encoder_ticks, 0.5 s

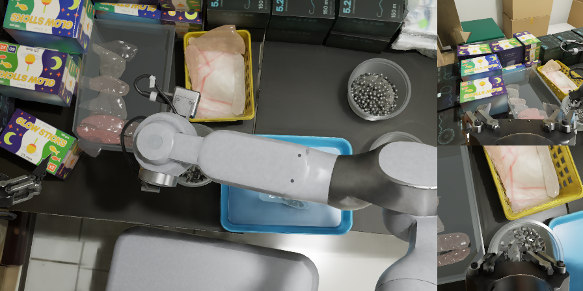R joints -5 83 -69 85 137 2 76, 366 97 47, 16 -1 -99, -9 -100 0, 15. L joints 121 -71 -71 -137 -26 30 31, 292 328 269, 77 -21 -60, -27 -96 -1, 88. Camera 157 -4 1268, 18 3 -98, 17 -98 0
1992,2993,1265,3010,3612,2066,2908,15,3419,1244,1245,490,1748,2395,2397,88

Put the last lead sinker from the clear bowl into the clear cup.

1989,2996,1260,3001,3610,2063,2901,15,3419,1244,1245,490,1748,2395,2397,88
